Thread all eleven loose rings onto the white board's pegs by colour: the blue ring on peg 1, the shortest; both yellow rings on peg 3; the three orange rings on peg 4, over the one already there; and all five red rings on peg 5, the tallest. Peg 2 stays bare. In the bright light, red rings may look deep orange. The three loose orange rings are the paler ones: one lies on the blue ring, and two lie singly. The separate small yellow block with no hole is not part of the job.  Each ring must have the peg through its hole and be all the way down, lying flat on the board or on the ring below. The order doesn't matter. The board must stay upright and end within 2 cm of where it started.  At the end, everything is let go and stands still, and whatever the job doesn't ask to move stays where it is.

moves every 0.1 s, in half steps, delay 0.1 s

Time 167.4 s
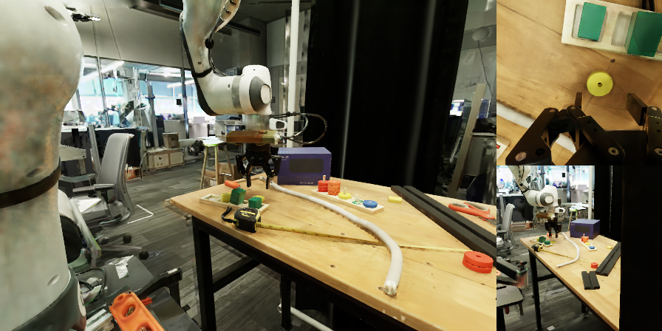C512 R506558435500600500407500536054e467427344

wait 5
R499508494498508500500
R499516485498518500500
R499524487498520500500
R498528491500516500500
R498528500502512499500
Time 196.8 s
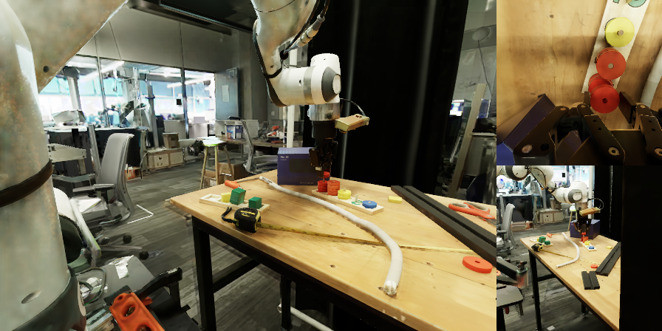C512 R560550443506600507428510431036e491445345

R505506505
R503504505
R503502503
R503500503
hold
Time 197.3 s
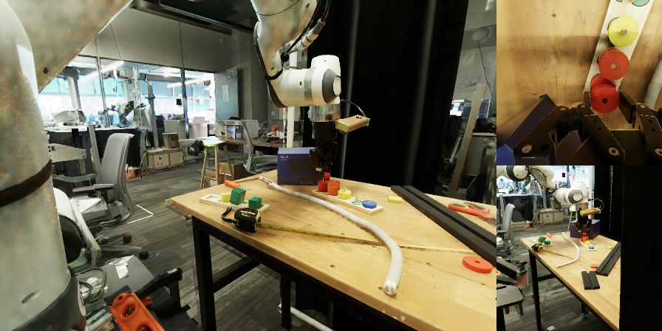C512 R560551444507599508428510431036e491446346

R500500500
R499502498
R497504495
R497502495
R497502495
R497500495
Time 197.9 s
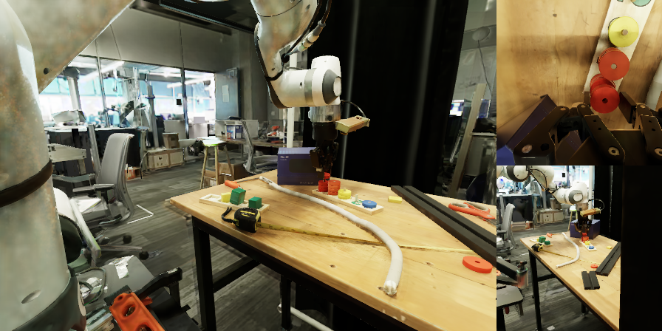C512 R561552444506600507428510431036e492447346

R497500497
R497500497
R497500497
R497500495
R497500495
R497500495
R497500495
R497500495
R499500498
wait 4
R501506502
R503514505
R505518505
R506522508
R508518510
R508512510
R509506513
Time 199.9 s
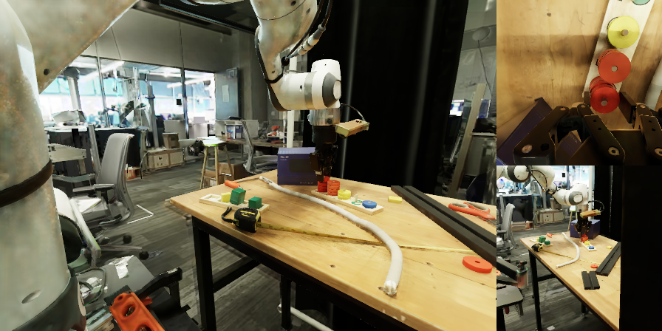C512 R560554443505600506428508431036e492447347

R509502513
R511502513502500499518
R511500513502500499518
R510482509502500499518
R507462504502500499510
